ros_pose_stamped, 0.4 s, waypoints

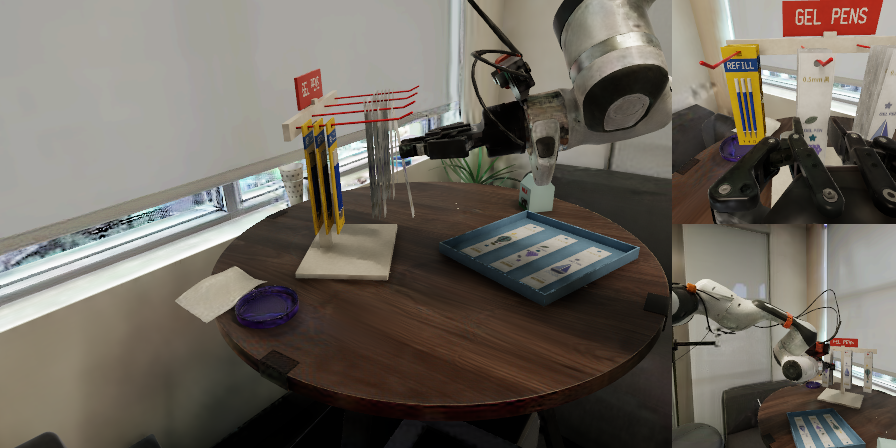R 713 69 209, 84 53 -15, 53 -85 -2, 32. Camera 302 626 386, 67 -63 -39, -71 -70 -9
pose: {position: {x: 0.7128, y: 0.0686, z: 0.2094}, orientation: {x: -0.731, y: -0.203, z: -0.624, w: 0.188}}
gripper: {position: 0.0323}

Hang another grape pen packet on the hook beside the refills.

pose: {position: {x: 0.7281, y: 0.0751, z: 0.2096}, orientation: {x: -0.692, y: -0.204, z: -0.663, w: 0.202}}
gripper: {position: 0.0000}
